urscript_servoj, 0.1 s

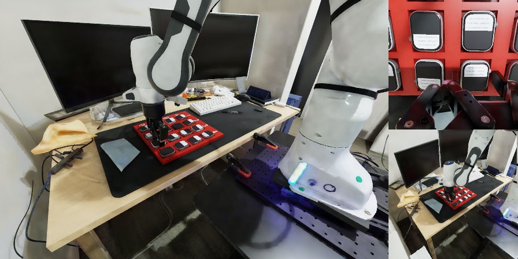R joints 14 20 13 -137 -14 157 -45, 438 238 26, 0 0 -100, -99 13 0, 55. Camera -3 475 368, 61 -60 -52, -70 -72 1
servoj([0.2423, 0.3518, 0.2248, -2.3955, -0.2365, 2.7458, -0.7939])
rq_move(95)

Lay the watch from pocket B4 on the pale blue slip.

servoj([0.2013, 0.2530, 0.2585, -2.4560, -0.1860, 2.7109, -0.8462])
rq_move(94)
